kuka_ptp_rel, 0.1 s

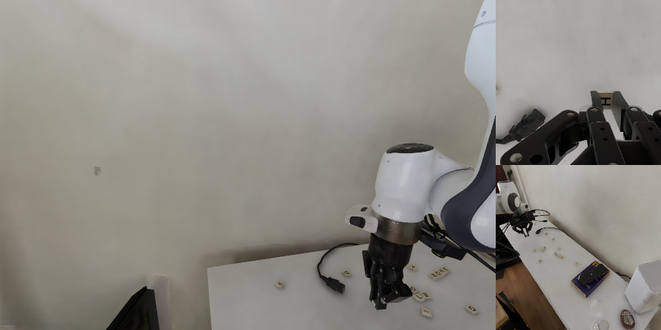R joints 5 36 5 -139 -40 176 -24, 417 129 54, 1 1 -100, -96 29 0, 18. Camera 129 547 494, 89 -34 -29, -36 -93 0

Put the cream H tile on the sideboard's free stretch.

PTP_REL {A1 0.37, A2 0.58, A3 0.10, A4 0.65, A5 -0.69, A6 -0.14, A7 -1.02}
GRIP(0.0)
